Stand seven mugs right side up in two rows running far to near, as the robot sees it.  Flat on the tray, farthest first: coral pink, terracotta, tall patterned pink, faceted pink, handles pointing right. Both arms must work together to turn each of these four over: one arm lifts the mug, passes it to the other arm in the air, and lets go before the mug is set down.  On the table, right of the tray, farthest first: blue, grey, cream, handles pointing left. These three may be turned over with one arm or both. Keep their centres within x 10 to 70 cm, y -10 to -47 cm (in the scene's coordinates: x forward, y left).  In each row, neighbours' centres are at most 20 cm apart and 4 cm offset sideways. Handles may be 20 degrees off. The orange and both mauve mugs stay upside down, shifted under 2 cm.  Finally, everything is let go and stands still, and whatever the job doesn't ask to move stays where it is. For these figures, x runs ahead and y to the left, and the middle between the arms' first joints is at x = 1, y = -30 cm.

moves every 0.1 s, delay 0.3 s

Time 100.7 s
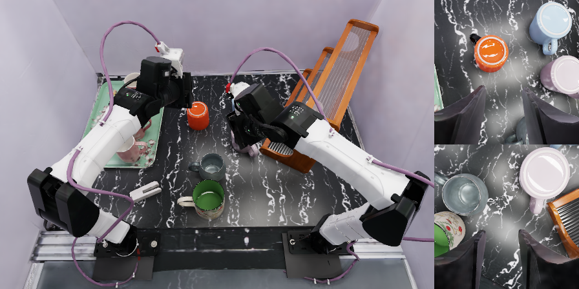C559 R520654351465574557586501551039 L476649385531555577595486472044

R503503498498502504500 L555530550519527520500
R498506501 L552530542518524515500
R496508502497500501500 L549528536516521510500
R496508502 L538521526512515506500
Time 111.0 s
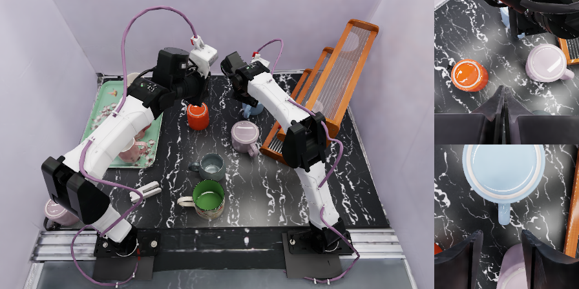C559 R530682407530577556589500454046 L491642381554552566578498437000

hold
hold
hold
hold
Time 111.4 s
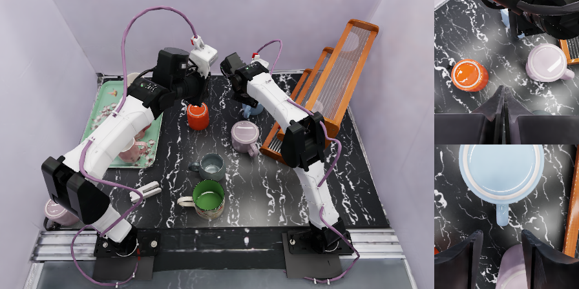C559 R531683406530577556588499453046 L491642381554552566578498437000

R498506508503499502500 L503502496493499493500
R496514516505499503500 L506502492485497486500
R496528522507498503500 L507500487475495476500
R496536526508498504500 L509498482467494469500
R498543520506498503500 L509492479460493464514
R499543516504497502500 L509486477455492461509
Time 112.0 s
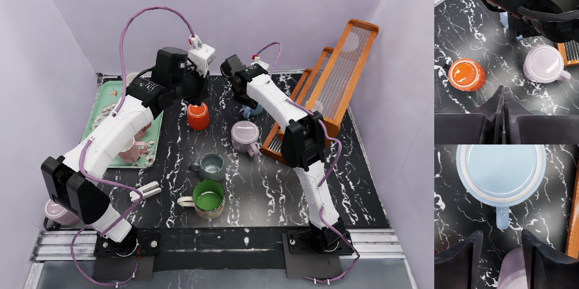C559 R531687408530577556588500452046 L491642381556552565579488441000

R499535511502497501500 L509481477452493462516
R499528508500497500500 L508479478451493464507
R499522504498497499500 L508481478449495468517
R500519500497497498500 L507483477447496470511
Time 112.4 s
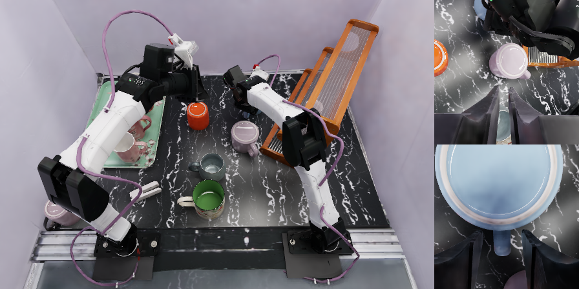C559 R533698410531576557587502451046 L490641378565552555576450458011

R500516499497497498500 L507484478446496473517
R500513499497497499500 L505484478445497475511
R500512499497497499500 L505483480445497478509
R499512499497497499500 L504483481446497479500
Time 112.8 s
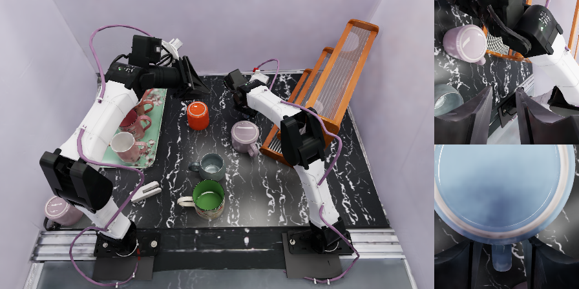C559 R533702411531576557587502451046 L490636376576550541558419492029

R499512499497497499460 L502484485451497482500
R499512499498497499460 L501485487456498484500
R499509498498497499466 L500486491466499487500
R499505498498498499485 L500488494475499489500
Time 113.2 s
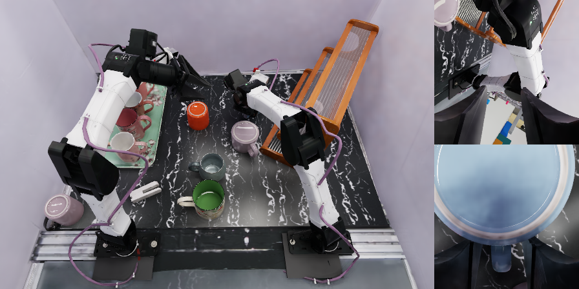C559 R533703411531576557587501451034 L491633373584549523539416537039

R500498499499499499484 L500492495485500493500
R500491500500499499484 L500494498493501496500
R503476499 L501495497496502497500
R505462497500500497490 L501495497496503497500
